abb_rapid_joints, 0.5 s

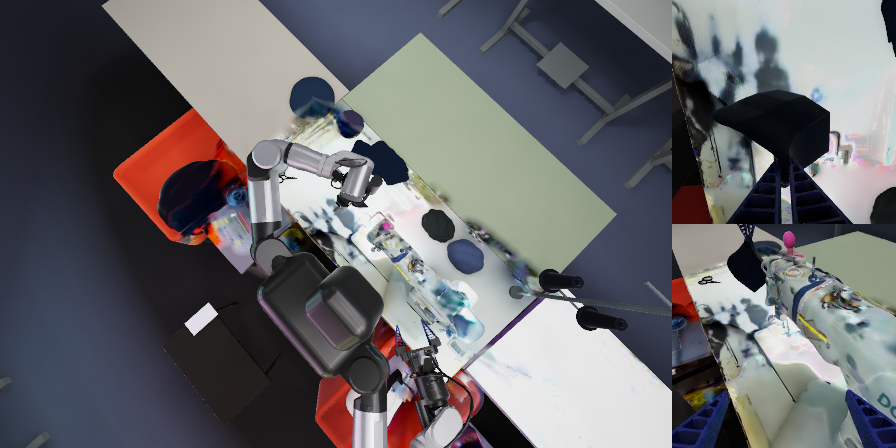R joints 75 -63 -50 -130 23 -60 -12, 178 -265 285, 44 81 -38, 87 -49 -4, 87. L joints -90 76 -66 -114 101 92 -62, 332 211 248, -1 8 -100, 100 0 -2, 9. Camera 116 51 1334, 10 11 -99, 74 -67 0
T_ROB_R: MoveAbsJ [75.1,-62.7,-50.4,-130.4,23.3,-60.1,-11.8], vmax, fine, tool0;
T_ROB_R: g_MoveTo 87.2;
T_ROB_L: MoveAbsJ [-89.6,75.8,-66.2,-114.1,101.0,92.0,-62.3], vmax, fine, tool0;
T_ROB_L: g_MoveTo 8.7;

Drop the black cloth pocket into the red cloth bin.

T_ROB_R: MoveAbsJ [44.5,-89.4,-24.3,-135.4,11.1,-45.6,-19.1], vmax, fine, tool0;
T_ROB_R: g_MoveTo 87.8;
T_ROB_L: MoveAbsJ [-100.3,85.2,-56.0,-118.7,118.5,101.5,-65.3], vmax, fine, tool0;
T_ROB_L: g_MoveTo 0.0;
